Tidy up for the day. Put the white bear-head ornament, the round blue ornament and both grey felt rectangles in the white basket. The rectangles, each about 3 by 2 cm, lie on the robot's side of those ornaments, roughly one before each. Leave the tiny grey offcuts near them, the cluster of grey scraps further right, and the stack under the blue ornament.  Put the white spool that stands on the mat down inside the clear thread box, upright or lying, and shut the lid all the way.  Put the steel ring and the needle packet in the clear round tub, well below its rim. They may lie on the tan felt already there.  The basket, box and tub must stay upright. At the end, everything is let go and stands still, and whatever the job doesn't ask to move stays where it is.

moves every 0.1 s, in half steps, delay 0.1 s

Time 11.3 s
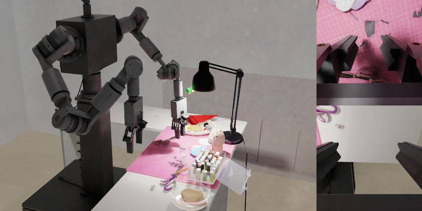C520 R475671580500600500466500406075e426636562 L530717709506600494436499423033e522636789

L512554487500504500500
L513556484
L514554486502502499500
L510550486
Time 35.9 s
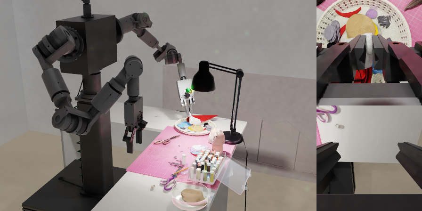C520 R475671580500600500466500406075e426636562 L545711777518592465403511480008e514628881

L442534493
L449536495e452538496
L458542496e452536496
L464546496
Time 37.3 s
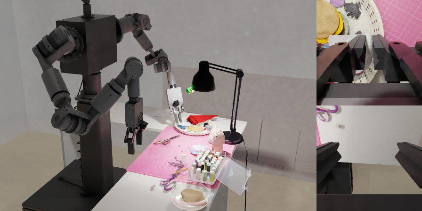C520 R477675583502600500476500403068e424637562 L532722775517592465402511481022e504637880

R517582558501444496490e468518499
R518586561500442494484e470516500 L500472500
R518584561500442494491 L500446500
R518590561501444496484 L514434469494484500507e501522474
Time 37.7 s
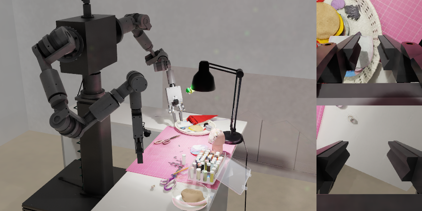C520 R481692596506600502520501402047e419642564 L531717775517592465402511481026e502640878

R521594563501444496491 L524432438487470500507e447588424
R523586545501466496493 L529442411484460502512
R524578525501488497500 L532458401482454502509
R513544512 L538460399483456500513
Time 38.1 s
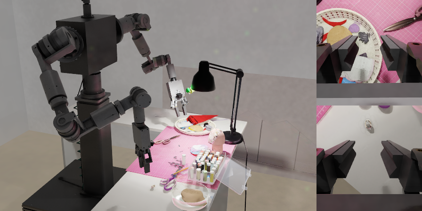C520 R486711605508600504545500411037e416646567 L538705760527588462412506453037e497651862

R502512506 L535462404483458500509
L527470422485466501510
L519476442490476502506
L511488471496488499500
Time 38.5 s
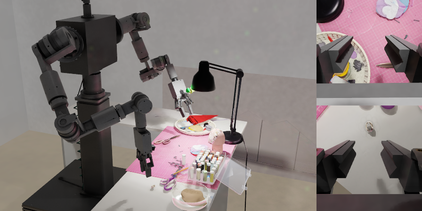C520 R486713606508600504545500411037e416647568 L544698744536585461427499431048e496659844

L503496490e488508483
Le489506493
hold
hold
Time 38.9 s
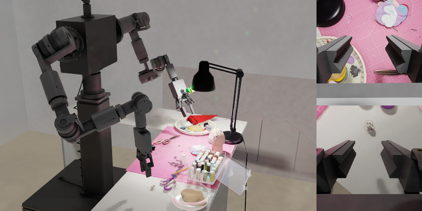C520 R486713606508600504545500411037e417647569 L545697742537584461428499431049e495660840

hold
R522518509498484501500
R545534520498468501500
R541558519500478500500
R526576512500492500500
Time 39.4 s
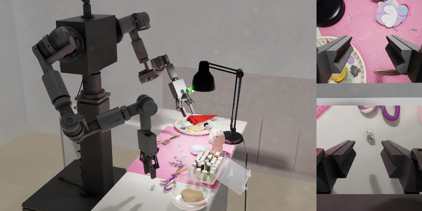C520 R493719608508600505558500418037e420647571 L545697742537584461428499431049e495660840

R510572505
R503556503
R498530501
R498508501
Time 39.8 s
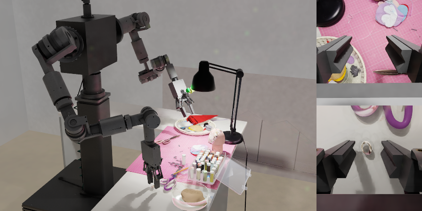C520 R494731609507600505559500419037e420649574 L545697742537584461428499431049e495660839

hold
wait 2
R501500502500500500495
R503500503500500500495
R501500502500500500494
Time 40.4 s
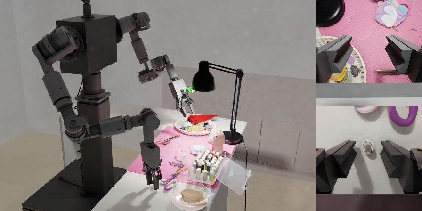C520 R494731609507600505559500419032e419650574 L545697742537584461428499431049e495660839

R500500500500500500494
R500500500500500500495
R500500500500500500494
R500500500500500500494
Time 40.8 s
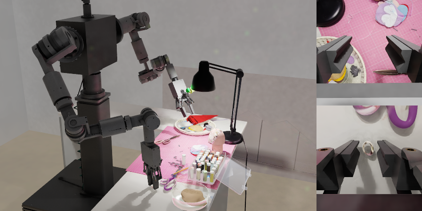C520 R494731609507600505559500419025e420650574 L545697742537584461428499431049e495660839

R500500500500500500495
R500500500500500500494
R500500500500500500494
R500500500500500500495
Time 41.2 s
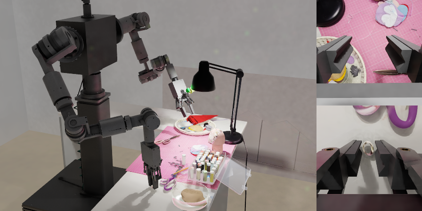C520 R494731609507600505559500419015e420650574 L545697742537584461428499431049e495660839

R500500500500500500494
R500500500500500500495
hold
hold
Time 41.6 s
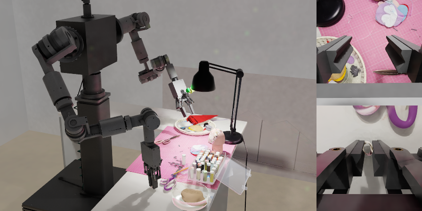C520 R494731609507600505559500419011e420649574 L545697742537584461428499431049e495660839

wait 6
R500468500
R500436500
R517424489500516500500
R530426478501532502500
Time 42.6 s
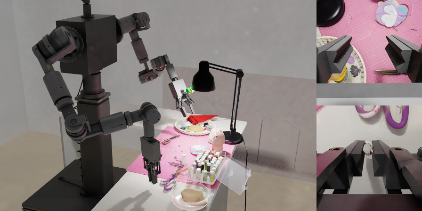C520 R494721609506600504555500417011e423648574 L545697742537584461428499431049e495660839

R545452471501546502500
R550478467501554502500
R550492467499556503500
R552496466499556503500
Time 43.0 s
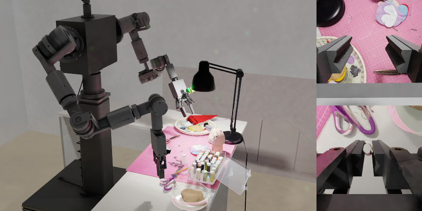C520 R504715601506600502520500402011e431645576 L545697742537584461428499431049e495660839

R552496468501556502500
R552496466501556502500
R552502466499556503500
R552510468499556503500
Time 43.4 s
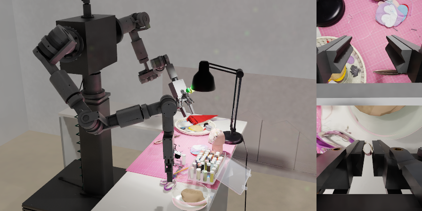C520 R515715594504600499477500403011e439643581 L545697742537584461428499431049e495660839

R540536477501540502500
R526560484501526502500
R512568491500514500500
R504564501
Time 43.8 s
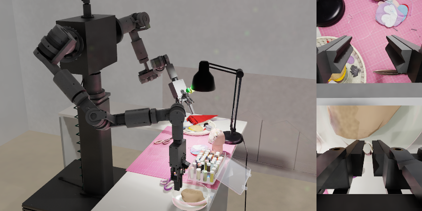C520 R521725590503600499455500411010e444642585 L545697742537584461428499431049e495660839

R501538502
R498510501
hold
hold
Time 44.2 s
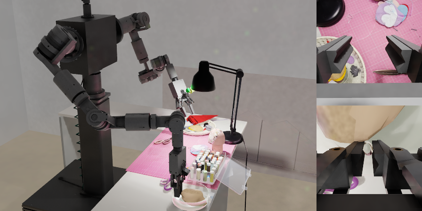C520 R521730590503600499455500411010e443643587 L545697742537584461428499431049e495660839

hold
hold
R500500500500500500513
R500500500500500500513
R500500500500500500511
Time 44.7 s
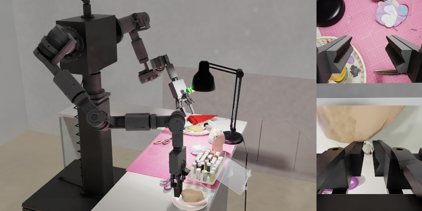C520 R521730590503600499455500411020e443643587 L545697742537584461428499431049e495660839

hold
hold
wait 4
R502468499
R506434498
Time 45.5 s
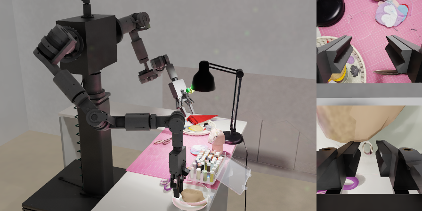C520 R520728590503600498456500410022e444642587 L545697742537584461428499431049e495660839

R508412523
R507404549499498498500
R505436590498496494506
R503470618496496495506
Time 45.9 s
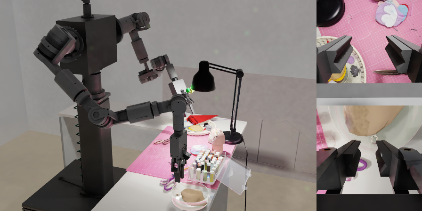C520 R523710599506600497456500410023e447641589 L545697742537584461428499431049e495660839

R499486632496496495508
R499486630498496494506
R499486630498494494508
R499484630498494494506
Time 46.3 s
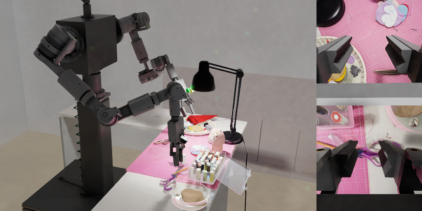C520 R522707627509600496458500409031e450644603 L545697742537584461428499431049e495660839

R499482632498496494507
R501484632497496492505
R502486633497496492507
R503488631498496494505
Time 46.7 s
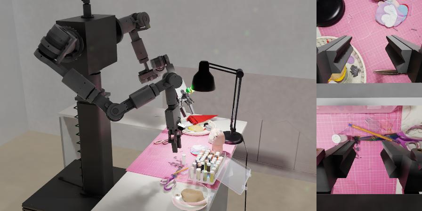C520 R522704654514599494460500408038e453644618 L545697742537584461428499431049e495660839

R515520582499496496505
R527552533
R517538505
R504510501
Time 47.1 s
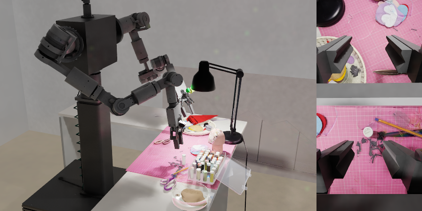C520 R526710665516599493461500408041e454643628 L545697742537584461428499431049e495660839

hold
hold
R511522496
R523544492
R526552489
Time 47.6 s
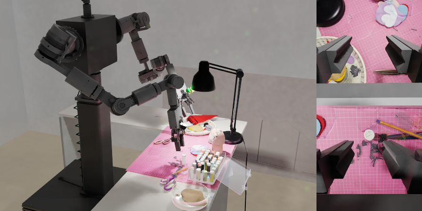C520 R529714664516599493461500408041e454643628 L545697742537584461428499431049e495660839

R526552489
R515530495
R504506501
hold
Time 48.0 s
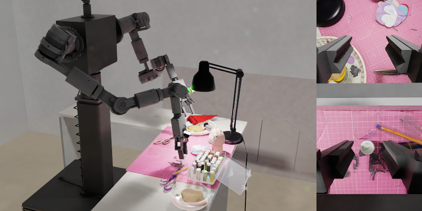C520 R532721662516599493461500408041e454642629 L545697742537584461428499431049e495660839

hold
hold
R501502497497500499495
R503502497497500499495
R503500501499500498495
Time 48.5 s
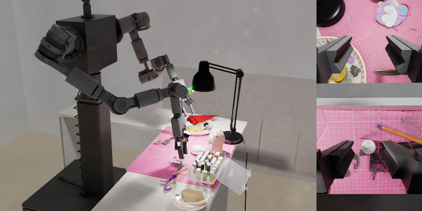C520 R532721663516598493462500408037e454642629 L545697742537584461428499431049e495660839

R500500500499500498494
R500500500500500500495
R499500498500500500494
R499500498500500500494
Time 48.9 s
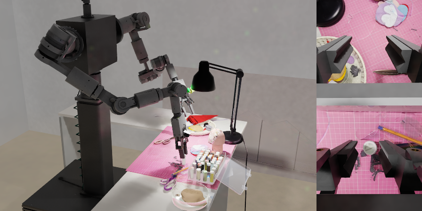C520 R532721663517598493462500408030e454643629 L545697742537584461428499431049e495660839

R500502500500500500495
R500500500500500500494
R500500500500500500494
R500500500500500500495
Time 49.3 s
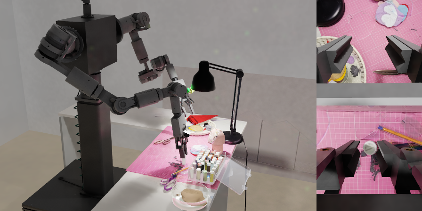C520 R532721663517598493462500408021e454643629 L545697742537584461428499431049e495660839

R500500500500500500494
R500500500500500500494
R500500500500500500495
R500500500500500500495
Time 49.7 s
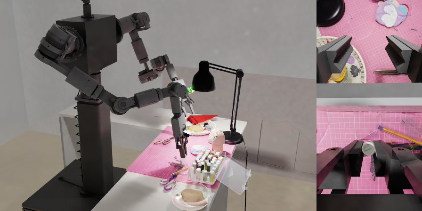C520 R532721663517598493462500408013e454643629 L545697742537584461428499431049e495660839

hold
hold
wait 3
R500468500
R500436500
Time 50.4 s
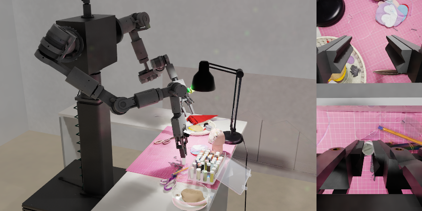C520 R531719663516598492462499407011e455642628 L545697742537584461428499431049e495660839

R509418471
R514414439
R521446405
R524482385
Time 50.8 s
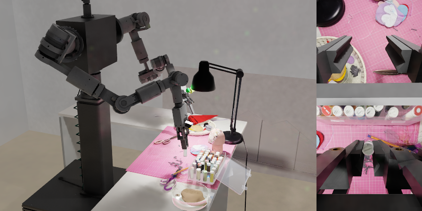C520 R535703653517598494462501407011e458639621 L545697742537584461428499431049e495660839

R521498394
R517498417
R508498457e496502484
R502500487e495504504
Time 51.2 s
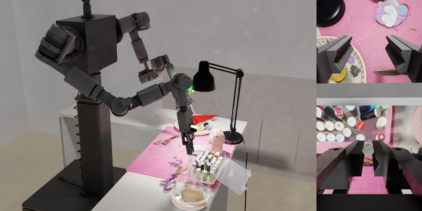C520 R538703634517598492461499408011e458638612 L545697742537584461428499431049e495660839

hold
hold
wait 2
R523506492
R543512482
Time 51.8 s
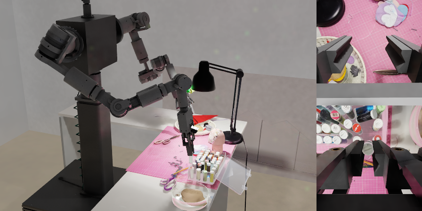C520 R539704634516598493462499408011e458638612 L545697742537584461428499431049e495660839

R532530488
R513550495
R502558499
R502556499
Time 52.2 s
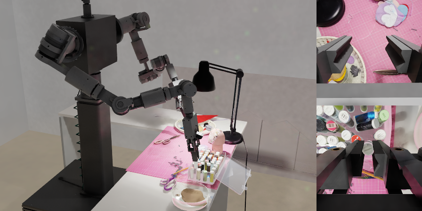C520 R544712632517598493461500408011e460637613 L545697742537584461428499431049e495660839

R500532500
R498510501
hold
hold
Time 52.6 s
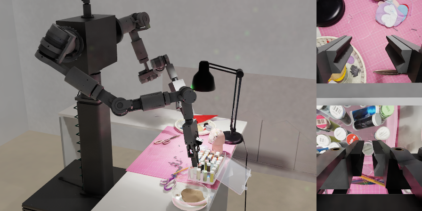C520 R544717632517598493461500408011e459638614 L545697742537584461428499431049e495660839

R500498500500500500516
R500500500500500500516
R500500500500500500513
hold
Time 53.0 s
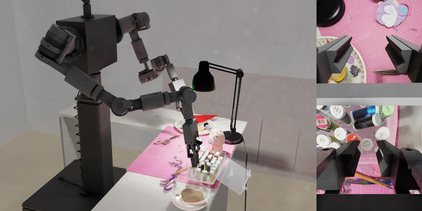C520 R544717632517598493461500408025e459638614 L545697742537584461428499431049e495660839

hold
hold
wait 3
R496470501
R491440505
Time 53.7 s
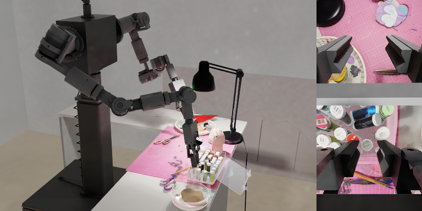C520 R543715633516598493462499407025e458639614 L545697742537584461428499431049e495660839

R457452528501506504517
R423476545502510506517
R408498553503510508527
R411506554505510507517
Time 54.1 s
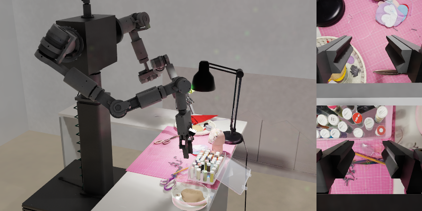C520 R530707640513599493456500410045e455642615 L545697742537584461428499431049e495660839

R452534530503506503514
R491560505501502502505
R503540497
R500510500
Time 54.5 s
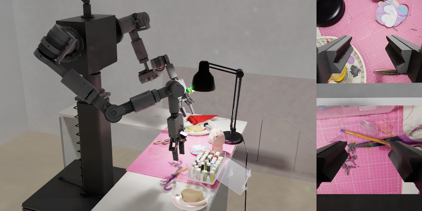C520 R524716643510599494453500412057e450646617 L545697742537584461428499431049e495660839

hold
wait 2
R515518495499508496500
R529538487495516493500
R535550485495518491500
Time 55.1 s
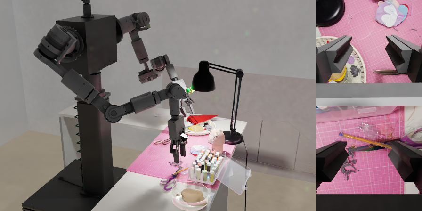C520 R528719643513599492448500415057e450646618 L545697742537584461428499431049e495660839

R535556485495516491500
R523550487497508497500
R514544491
R507522495
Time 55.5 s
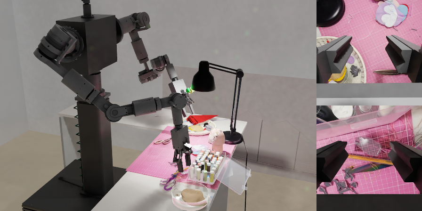C520 R533730640515598489442500419057e450646620 L545697742537584461428499431049e495660839

R502504499
hold
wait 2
R500512500
R498522501501502497500
